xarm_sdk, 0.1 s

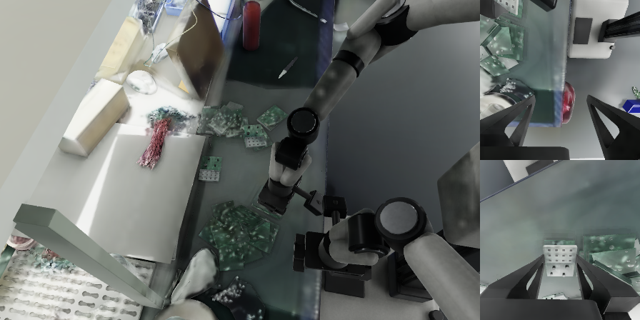R 401 28 39, -1 1 -100, 33 94 0, 53. L 295 192 140, -3 2 -100, -100 -4 3, 89. Camera 435 379 821, 9 -50 -86, -98 -18 0
right.set_servo_cartesian([400.6, 27.8, 39.3, 179.8, -0.6, 160.5])
right.set_gripper_position(500)
left.set_servo_cartesian([295.4, 192.0, 139.5, 178.3, 0.9, -87.9])
left.set_gripper_position(842)

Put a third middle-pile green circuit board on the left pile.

right.set_servo_cartesian([401.2, 26.5, 37.5, 179.9, -0.5, 160.0])
right.set_gripper_position(376)
left.set_servo_cartesian([297.5, 191.4, 140.5, 178.3, 0.9, -87.9])
